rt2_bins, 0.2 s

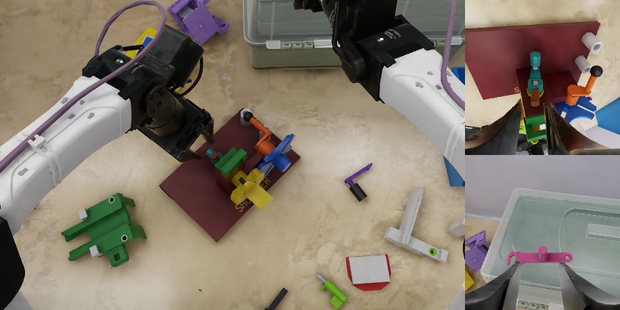R 539 -116 263, 95 18 -25, 18 -98 -2, 45. L 313 64 123, 18 -15 -97, 75 -62 24, 29. Camera 1 1 849, 38 1 -93, 0 -100 -1

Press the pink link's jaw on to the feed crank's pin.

0 128 128 128 128 128 128 127 128 128 129 128 127 128 170
